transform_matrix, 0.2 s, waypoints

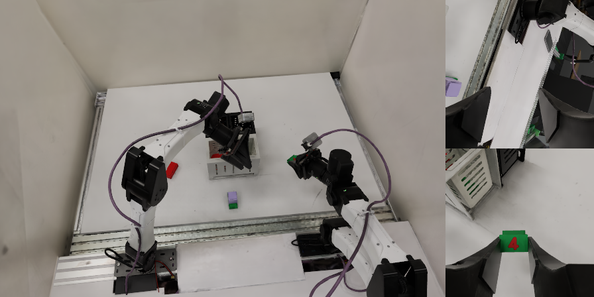R 264 -229 129, 81 48 -35, 53 -85 7, 31. L 226 -44 206, -42 -75 -51, -44 -32 84, 62. Camera -184 49 966, 53 -3 -85, -10 -100 -2
right matrix: 0.260 0.528 0.808 0.264 0.237 -0.846 0.477 -0.229 0.936 0.068 -0.345 0.129; gripper: 0.031
left matrix: 0.794 -0.439 -0.420 0.226 -0.576 -0.324 -0.750 -0.044 0.193 0.838 -0.510 0.206; gripper: 0.062

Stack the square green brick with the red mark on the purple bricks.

right matrix: 0.231 0.579 0.782 0.240 0.236 -0.813 0.532 -0.185 0.944 0.062 -0.324 0.141; gripper: 0.020
left matrix: 0.795 -0.442 -0.415 0.226 -0.572 -0.323 -0.754 -0.044 0.199 0.837 -0.509 0.206; gripper: 0.063
